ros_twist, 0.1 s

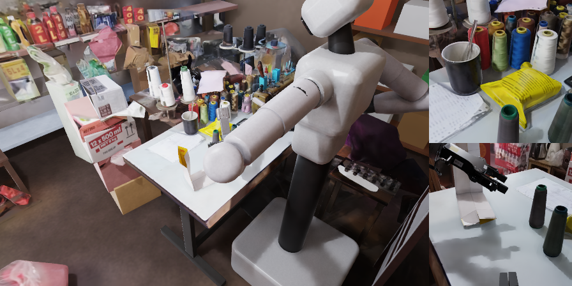R 194 -61 129, 51 82 -24, 85 -53 0, 0. L 336 175 112, 71 -49 -51, -56 -83 1, 58. Camera -284 864 861, 53 -57 -63, -73 -68 -1

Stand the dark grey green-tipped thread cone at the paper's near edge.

right_twist: {linear: {x: 0.000, y: 0.000, z: 0.000}, angular: {x: 0.00, y: 0.00, z: 0.00}}
right_gripper: {position: 0.000}
left_twist: {linear: {x: 0.013, y: -0.016, z: 0.006}, angular: {x: 0.00, y: 0.00, z: 0.00}}
left_gripper: {position: 0.057}
